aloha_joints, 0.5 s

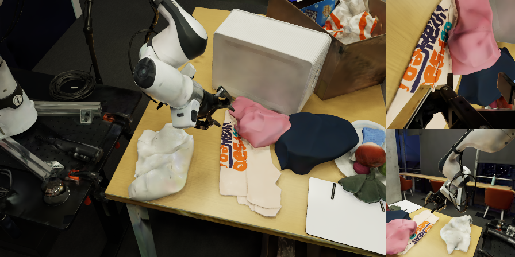R joints 43 36 -40 -113 100 139 -23, 691 132 170, 48 48 -73, 52 51 68, 60. Camera 798 -571 866, -19 66 -73, 96 28 0
[0.752, 0.635, -0.698, -1.968, 1.749, 2.421, -0.409, 0.68]

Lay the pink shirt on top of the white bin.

[0.696, 0.750, -0.666, -1.832, 1.754, 2.354, -0.416, 0.68]
